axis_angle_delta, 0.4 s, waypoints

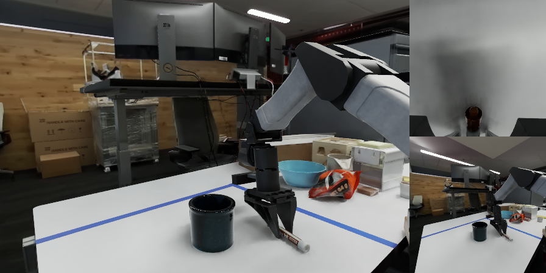R 373 -115 13, -14 4 -99, -21 -98 -1, 34. Camera 54 342 311, 80 -59 -14, -60 -80 -2

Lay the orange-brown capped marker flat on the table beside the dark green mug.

position: 0.5 -0.1 6.3; rotation: -0.91 -0.40 -0.03 0.6; gripper: 6.3
